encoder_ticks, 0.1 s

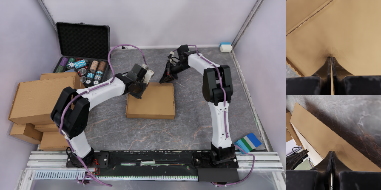R joints 12 139 110 -47 -47 22, 435 -68 55, 0 75 -66, -5 -66 -75, 0. L joints -38 104 72 -29 -2 -2, 328 55 78, 40 -28 -87, -58 -81 0, 0. Camera -110 12 852, 49 3 -87, 1 -100 -3
2190,3628,3303,1516,1516,2300,0,1614,3226,2868,1723,2026,2029,0

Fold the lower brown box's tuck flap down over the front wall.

2184,3631,3308,1515,1490,2285,0,1612,3234,2860,1726,2022,2025,0
